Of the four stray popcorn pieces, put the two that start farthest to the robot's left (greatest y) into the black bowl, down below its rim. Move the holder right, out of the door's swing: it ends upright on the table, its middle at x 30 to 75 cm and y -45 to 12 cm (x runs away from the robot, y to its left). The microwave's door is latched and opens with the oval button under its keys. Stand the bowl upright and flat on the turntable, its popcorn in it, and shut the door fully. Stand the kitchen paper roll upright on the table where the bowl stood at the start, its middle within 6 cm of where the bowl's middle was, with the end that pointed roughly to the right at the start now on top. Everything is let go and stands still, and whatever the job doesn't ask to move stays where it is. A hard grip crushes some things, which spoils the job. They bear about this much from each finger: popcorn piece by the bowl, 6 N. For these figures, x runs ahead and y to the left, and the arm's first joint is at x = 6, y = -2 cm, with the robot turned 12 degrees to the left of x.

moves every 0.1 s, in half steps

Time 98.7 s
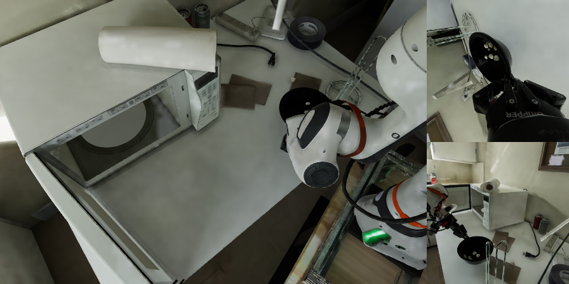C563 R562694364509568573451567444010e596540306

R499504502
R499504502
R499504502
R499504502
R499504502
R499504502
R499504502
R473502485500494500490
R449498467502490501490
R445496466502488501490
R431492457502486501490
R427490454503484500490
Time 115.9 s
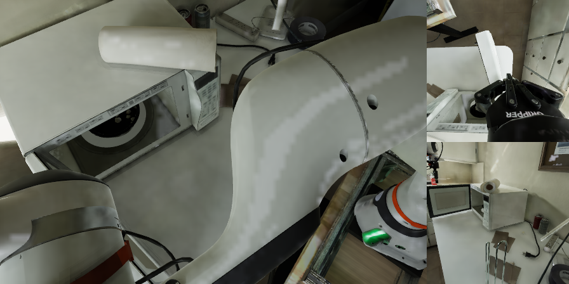C563 R444635251500600500419500442000e558562292

R503566490498516499500
R531546516504512501500
R554522538507512504500
R571508549510510506500
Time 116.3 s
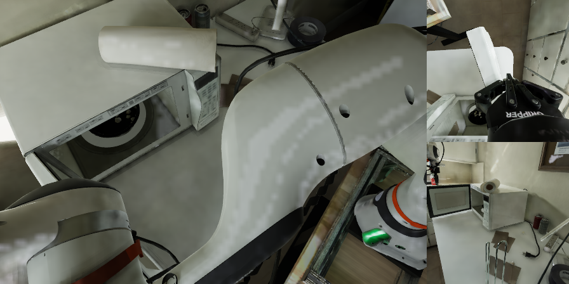C563 R445643252500600499417499444000e558562293

R592498562515510507500
R605494568518510507500
R611494570519508508500
R613496577519508508500
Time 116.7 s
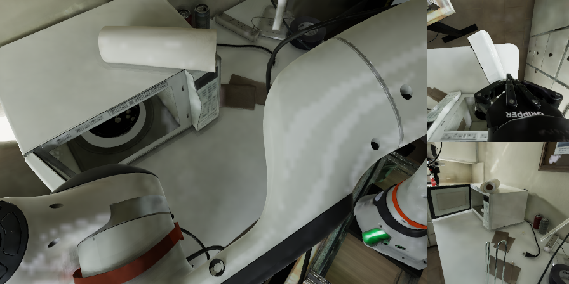C563 R454643259497600503417499444000e568553295

R612498582519508508500
R609500582519508508500
R605500586519506508500
R601500591518504510500
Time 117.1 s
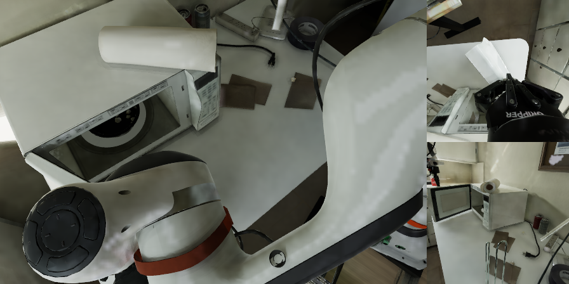C563 R465643269493599510416500445000e581544294

R596498591518504510500
R590498598518504510500
R588496601518504510500
R582496598515504510500
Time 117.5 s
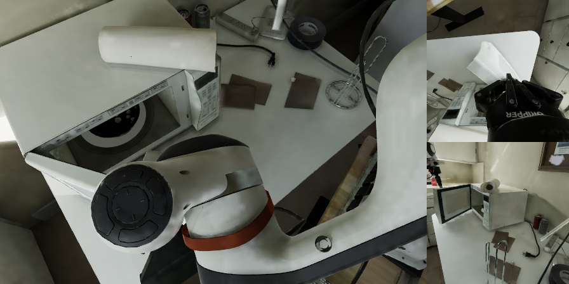C563 R473643279490598516416500445000e591540292

R578496603515504510500
R575496603515504510500
R569496601514504509500
R565496602515504510500
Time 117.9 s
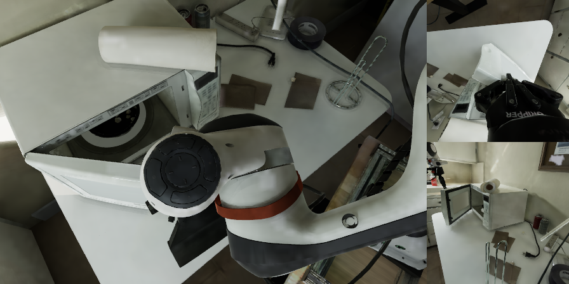C563 R481643294486597522416500446000e601537289

R560496606515504510500
R557496603515504510500
R550496608518502510500
R546494610518502510500
